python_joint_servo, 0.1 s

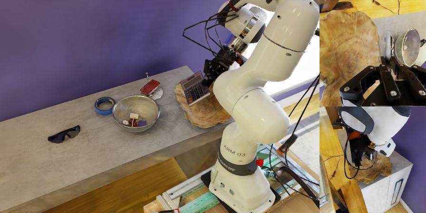R joints -96 20 54 -136 17 121 -35, 362 -168 167, 2 65 -76, 28 73 63, 17. Camera -431 562 1032, 62 -39 -68, -53 -85 0
arm.servo_j([-1.671, 0.351, 0.945, -2.377, 0.304, 2.113, -0.612])
arm.gripper.move(0.017)

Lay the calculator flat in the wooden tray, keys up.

arm.servo_j([-1.669, 0.350, 0.927, -2.361, 0.274, 2.075, -0.610])
arm.gripper.move(0.000)
